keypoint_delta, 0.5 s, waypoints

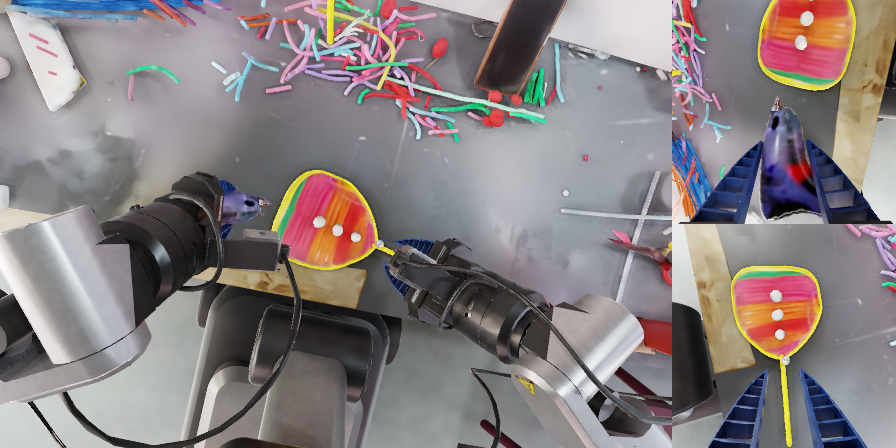R 147 616 -93, -44 87 24, 49 0 87, 36. L -112 567 -14, 21 96 21, -14 24 -96, 51. Camera 699, 8 99 -6, 100 -8 0

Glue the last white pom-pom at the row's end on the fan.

R681509419504501513505501501 L500500500506490540494510460
